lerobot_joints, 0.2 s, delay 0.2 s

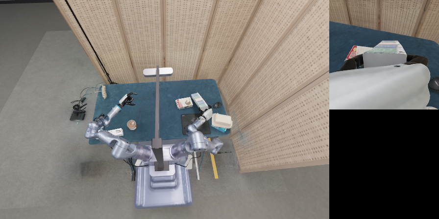R joints 2 -112 51 -114 -47 97 -28, 390 -399 213, 92 22 -33, 26 -96 7, 65, tips 1 88 127, -9 141 145, -18 87 88, -34 86 78, -51 86 70. L joints -35 -74 -14 -61 108 65 -109, 452 201 300, -13 -98 17, 99 -14 -4, 94, tips -8 76 134, 0 155 141, 15 85 91, 30 85 78, 46 87 67. Camera -184 -21 1300, 46 -2 -89, -5 -100 0
{"right_j1.pos": 2.5, "right_j2.pos": -112.0, "right_j3.pos": 50.8, "right_j4.pos": -114.3, "right_j5.pos": -46.7, "right_j6.pos": 96.6, "right_j7.pos": -28.5, "right_grip.pos": 65, "right_thumb_x.pos": 1.0, "right_thumb_y.pos": 87.9, "right_thumb_z.pos": 127.1, "right_index_x.pos": -9.5, "right_index_y.pos": 141.2, "right_index_z.pos": 144.8, "right_middle_x.pos": -17.6, "right_middle_y.pos": 87.3, "right_middle_z.pos": 87.8, "right_ring_x.pos": -33.5, "right_ring_y.pos": 86.2, "right_ring_z.pos": 77.9, "right_little_x.pos": -50.5, "right_little_y.pos": 85.7, "right_little_z.pos": 70.3, "left_j1.pos": -35.4, "left_j2.pos": -73.6, "left_j3.pos": -13.8, "left_j4.pos": -60.7, "left_j5.pos": 108.4, "left_j6.pos": 65.5, "left_j7.pos": -109.0, "left_grip.pos": 95, "left_thumb_x.pos": -7.8, "left_thumb_y.pos": 75.9, "left_thumb_z.pos": 134.4, "left_index_x.pos": 0.4, "left_index_y.pos": 155.3, "left_index_z.pos": 140.7, "left_middle_x.pos": 15.1, "left_middle_y.pos": 84.5, "left_middle_z.pos": 91.1, "left_ring_x.pos": 29.6, "left_ring_y.pos": 85.5, "left_ring_z.pos": 77.6, "left_little_x.pos": 46.1, "left_little_y.pos": 87.3, "left_little_z.pos": 67.1}

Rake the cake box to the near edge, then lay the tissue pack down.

{"right_j1.pos": 2.6, "right_j2.pos": -111.0, "right_j3.pos": 49.5, "right_j4.pos": -114.1, "right_j5.pos": -46.4, "right_j6.pos": 97.6, "right_j7.pos": -26.1, "right_grip.pos": 21, "right_thumb_x.pos": 0.9, "right_thumb_y.pos": 87.7, "right_thumb_z.pos": 127.2, "right_index_x.pos": -9.5, "right_index_y.pos": 141.2, "right_index_z.pos": 144.8, "right_middle_x.pos": -17.6, "right_middle_y.pos": 87.3, "right_middle_z.pos": 87.8, "right_ring_x.pos": -33.5, "right_ring_y.pos": 86.1, "right_ring_z.pos": 78.0, "right_little_x.pos": -50.5, "right_little_y.pos": 85.7, "right_little_z.pos": 70.2, "left_j1.pos": -35.4, "left_j2.pos": -73.6, "left_j3.pos": -13.8, "left_j4.pos": -60.7, "left_j5.pos": 108.4, "left_j6.pos": 65.5, "left_j7.pos": -109.0, "left_grip.pos": 100, "left_thumb_x.pos": -7.8, "left_thumb_y.pos": 76.6, "left_thumb_z.pos": 134.0, "left_index_x.pos": 0.6, "left_index_y.pos": 154.7, "left_index_z.pos": 140.9, "left_middle_x.pos": 15.1, "left_middle_y.pos": 84.5, "left_middle_z.pos": 91.1, "left_ring_x.pos": 29.6, "left_ring_y.pos": 85.5, "left_ring_z.pos": 77.6, "left_little_x.pos": 46.1, "left_little_y.pos": 87.3, "left_little_z.pos": 67.1}
